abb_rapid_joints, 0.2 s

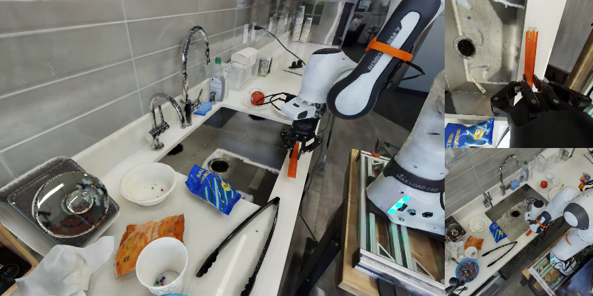R joints 1 -6 -4 -172 -2 166 -101, 306 -17 217, -1 -1 -100, -99 -15 1, 24. Camera 272 637 677, 35 -72 -60, -88 -48 6
MoveAbsJ [0.7,-5.8,-4.3,-171.8,-2.5,166.0,-100.8], vmax, fine, tool0;
g_MoveTo 24.4;

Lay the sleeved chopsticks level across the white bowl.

MoveAbsJ [4.0,-11.3,-1.7,-168.0,-0.6,157.6,-98.2], vmax, fine, tool0;
g_MoveTo 13.5;
